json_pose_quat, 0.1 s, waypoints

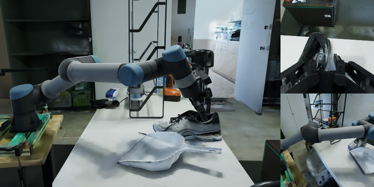R 842 -481 117, 48 6 -87, -7 -99 -11, 38. Camera 462 -1319 447, 14 95 -27, 99 -15 0
{"arm": {"position": [0.842, -0.481, 0.117], "rotation": [0.042, -0.967, 0.048, -0.248], "gripper": 0.038}}

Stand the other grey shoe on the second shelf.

{"arm": {"position": [0.843, -0.481, 0.100], "rotation": [0.041, -0.965, 0.050, -0.253], "gripper": 0.036}}
